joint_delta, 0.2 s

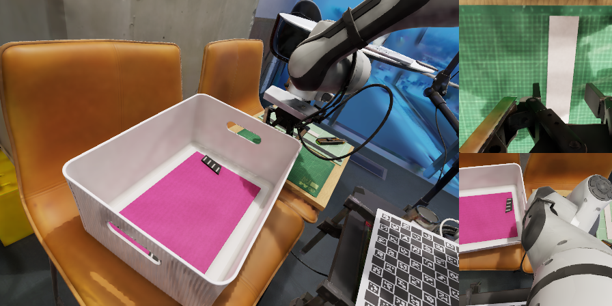R joints -1 47 -19 -102 24 146 55, 612 -199 56, 1 2 -100, 100 2 1, 54. Camera 455 442 440, 33 -73 -60, -77 -57 27

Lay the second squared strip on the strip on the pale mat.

R495512506506506504495499
